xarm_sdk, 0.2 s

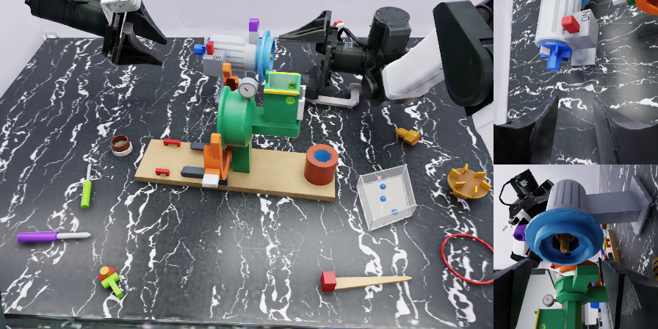R 506 -36 99, 15 99 1, -10 3 -99, 82. L 477 189 138, 17 -89 -43, -90 3 -43, 40. Camera -104 -8 483, 67 5 -74, 6 -100 -2
right.set_servo_cartesian([506.1, -36.1, 99.4, -89.3, 5.9, -8.8])
right.set_gripper_position(769)
left.set_servo_cartesian([477.4, 189.1, 137.7, -134.9, -52.9, -130.7])
left.set_gripper_position(377)

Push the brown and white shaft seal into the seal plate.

right.set_servo_cartesian([503.4, -57.5, 103.2, -89.9, 6.6, -8.8])
right.set_gripper_position(771)
left.set_servo_cartesian([448.9, 231.8, 120.4, -143.9, -57.8, -114.0])
left.set_gripper_position(422)
